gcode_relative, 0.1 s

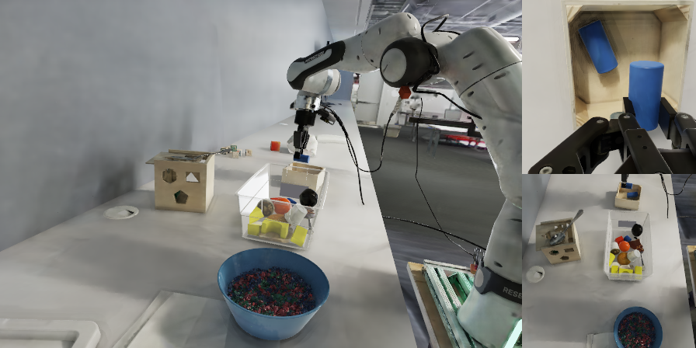R 507 -493 106, 4 19 -98, 14 97 20, 27. Camera 355 626 359, 24 -93 -29, -96 -27 8

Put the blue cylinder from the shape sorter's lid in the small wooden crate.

G91 G1 X0.6 Y1.4 Z-11.6 A-0.1 B-0.2 C0.0 S0.3
